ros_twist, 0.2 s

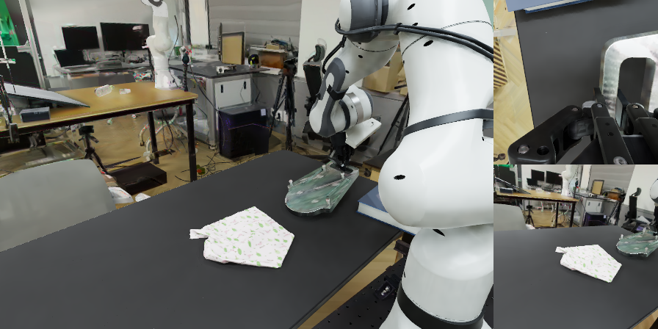R 505 -450 100, -1 -33 -94, 1 95 -33, 16. Camera -120 472 580, 72 -56 -41, -61 -79 0

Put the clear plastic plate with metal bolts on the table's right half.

twist: {linear: {x: 0.001, y: -0.035, z: -0.121}, angular: {x: 0.44, y: 0.00, z: -0.01}}
gripper: {position: 0.000}
